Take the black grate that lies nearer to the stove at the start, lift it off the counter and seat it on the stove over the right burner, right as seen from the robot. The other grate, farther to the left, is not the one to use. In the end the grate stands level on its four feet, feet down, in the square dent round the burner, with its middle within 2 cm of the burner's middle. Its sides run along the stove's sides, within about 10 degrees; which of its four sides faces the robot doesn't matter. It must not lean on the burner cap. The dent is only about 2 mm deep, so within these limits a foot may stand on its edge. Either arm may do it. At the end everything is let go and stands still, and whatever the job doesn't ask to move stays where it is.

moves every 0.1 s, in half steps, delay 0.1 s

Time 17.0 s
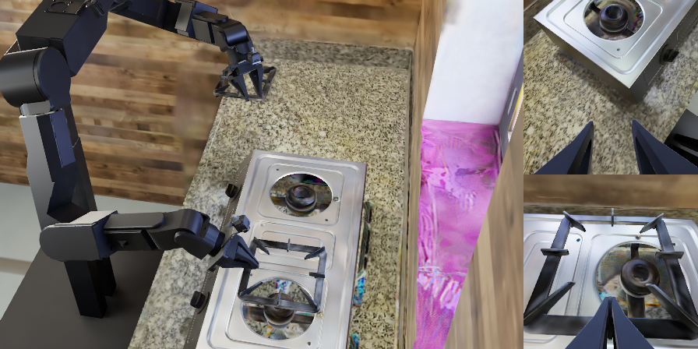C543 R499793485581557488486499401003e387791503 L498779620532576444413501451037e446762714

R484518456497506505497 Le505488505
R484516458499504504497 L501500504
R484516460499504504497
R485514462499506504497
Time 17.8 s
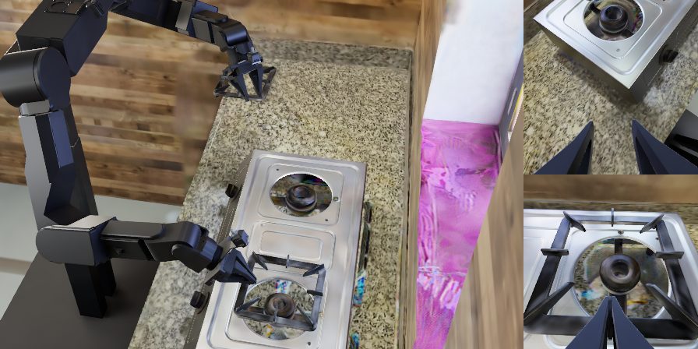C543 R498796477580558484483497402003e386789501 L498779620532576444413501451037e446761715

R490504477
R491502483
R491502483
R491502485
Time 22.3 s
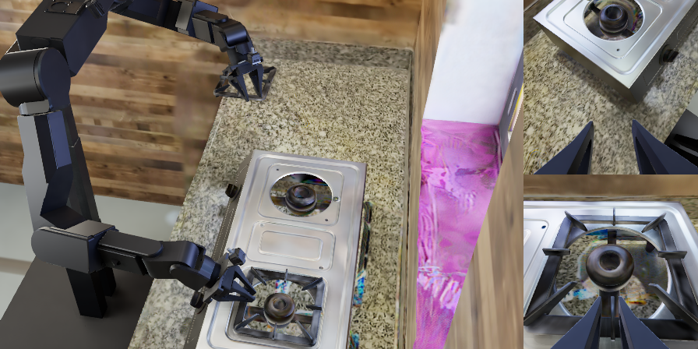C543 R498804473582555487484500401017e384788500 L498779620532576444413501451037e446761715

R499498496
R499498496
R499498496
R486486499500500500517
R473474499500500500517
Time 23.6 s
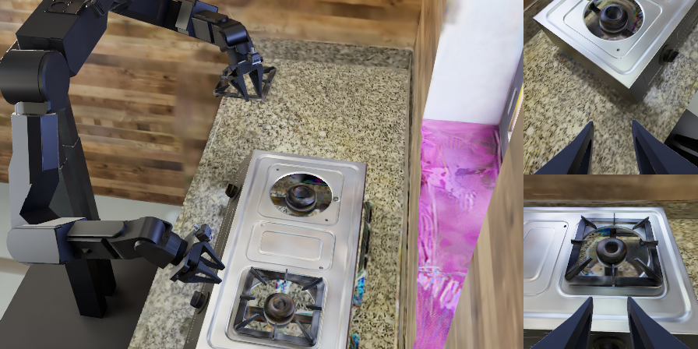C543 R480788476582556488485501401034e370788500 L498779620532576444413501451037e446761715

R495492497
R495494497
R497494496
R497496496
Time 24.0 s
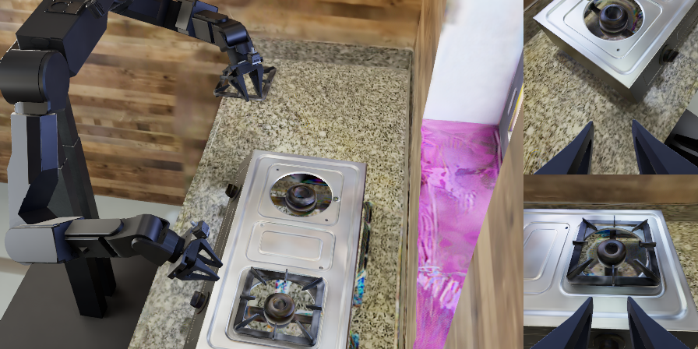C543 R480787477582556488485500401034e369788499 L498779620532576444413501451037e446761715

R497498496
hold
hold
hold
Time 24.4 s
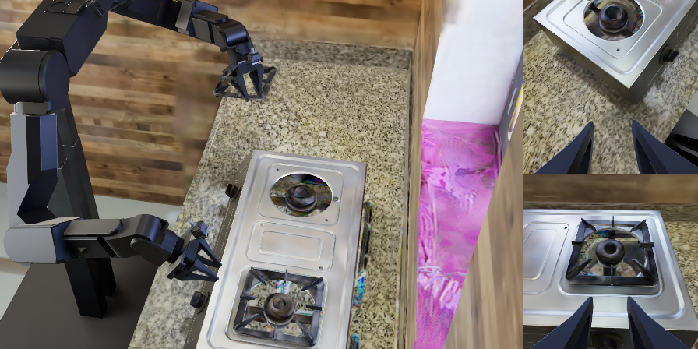C543 R479786476582556487485500401034e368787499 L498779620532576444413501451037e446761715

hold
hold
hold
hold
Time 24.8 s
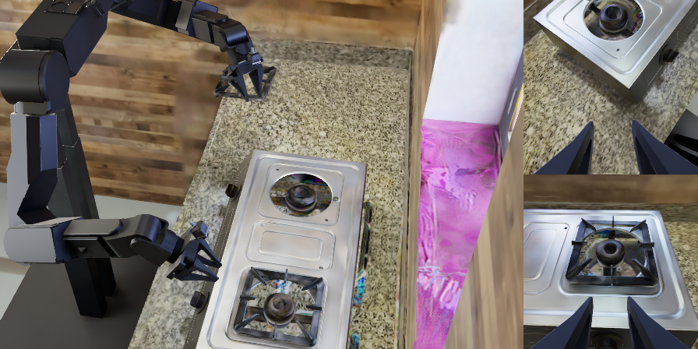C543 R479786476582556487485500401034e368787499 L498779620532576444413501451037e446761715

hold
hold
hold
hold
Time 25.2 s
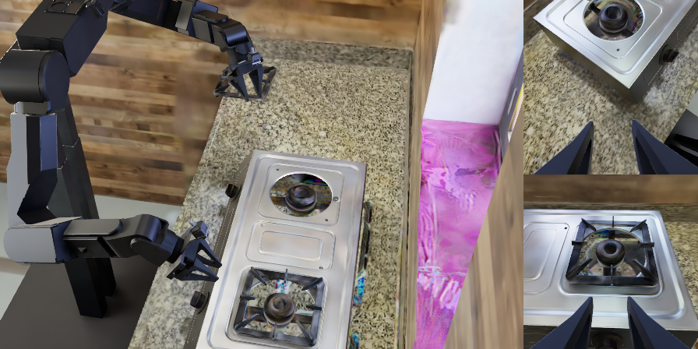C543 R479786476582556487485500401034e368787499 L498779620532576444413501451037e446761715

hold
hold
hold
hold
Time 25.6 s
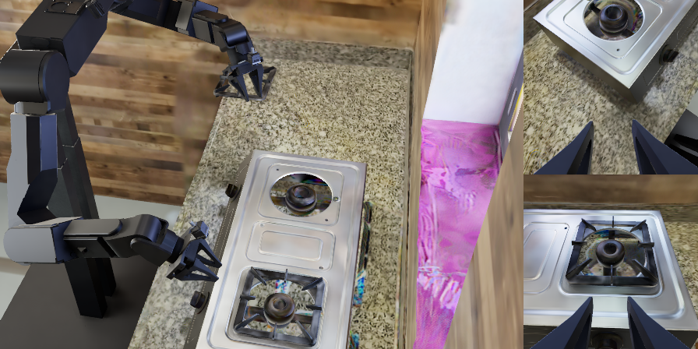C543 R479786476582556487485500401034e368787499 L498779620532576444413501451037e446761715

done
